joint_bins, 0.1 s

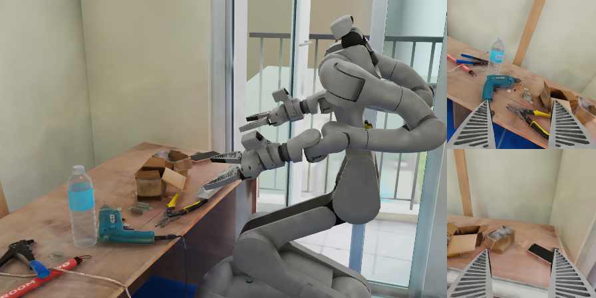R joints -143 4 10 -167 4 -24 7, 215 -264 210, 93 0 -36, 1 -100 3, 119. L joints 142 -17 -9 -169 -18 31 -11, 211 251 206, 93 -2 -37, 11 -94 32, 119. Base. Camera -223 1724 845, 24 -91 -34, -97 -26 0

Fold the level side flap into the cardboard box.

128 128 128 128 128 128 128 253 128 128 128 128 128 128 128 252 132 129 128
